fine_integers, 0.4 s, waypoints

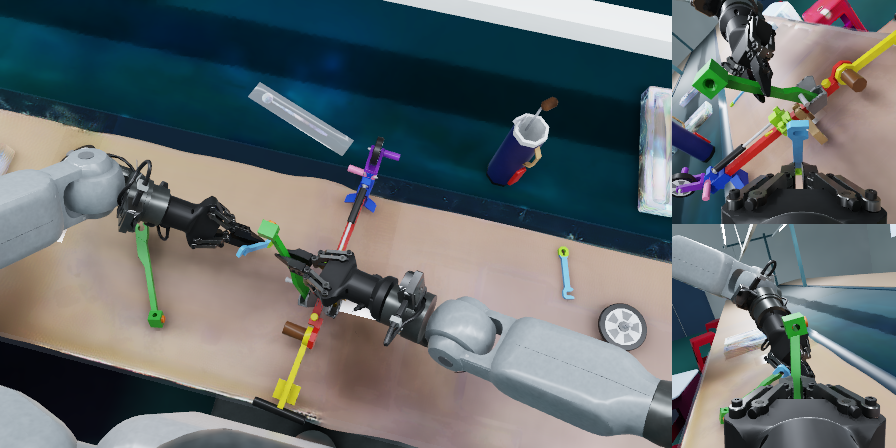R 332 110 162, 20 95 -23, 94 -26 -24, 10. L 358 164 96, 2 -86 -51, -73 33 -59, 9. Camera 136 -28 1060, 28 7 -96, 24 -97 0
33236,10974,16205,-16467,-10260,-10661,987,35828,16358,9580,9863,-22294,12868,890

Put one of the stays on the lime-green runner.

33219,10982,16204,-16453,-10266,-10658,0,35667,12875,6929,12516,-17473,12499,0
